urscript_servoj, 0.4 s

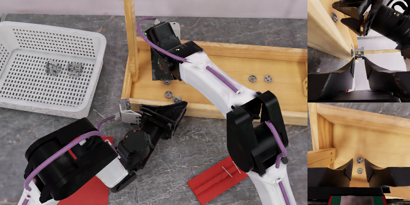R joints 31 142 122 -38 16 22, 507 -22 36, 58 6 -81, 10 -99 0, 39. L joints -48 130 46 83 -22 -89, 371 -61 78, 90 -44 -3, 2 -2 100, 31. Camera -23 -3 841, 47 2 -88, 3 -100 0
servoj([0.5452, 2.4726, 2.1327, -0.6706, 0.2826, 0.3772]) # right
rq_move(139) # right
servoj([-0.8396, 2.2698, 0.8047, 1.4469, -0.3825, -1.5613]) # left
rq_move(162) # left

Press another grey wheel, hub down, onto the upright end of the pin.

servoj([0.5458, 2.4775, 2.1006, -0.6535, 0.2819, 0.3785]) # right
rq_move(136) # right
servoj([-0.8331, 2.2776, 0.8041, 1.4528, -0.3635, -1.5607]) # left
rq_move(255) # left
